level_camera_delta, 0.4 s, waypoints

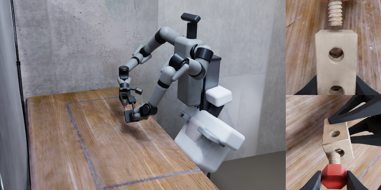R -107 709 1770, 5 71 -70, 7 -71 -71, 23. L -83 765 1705, -37 52 77, 92 6 40, 30. Camera 824, 0 34 94, 100 0 0

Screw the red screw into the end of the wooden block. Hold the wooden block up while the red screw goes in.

R503502495503500501477 L499499500500500500470
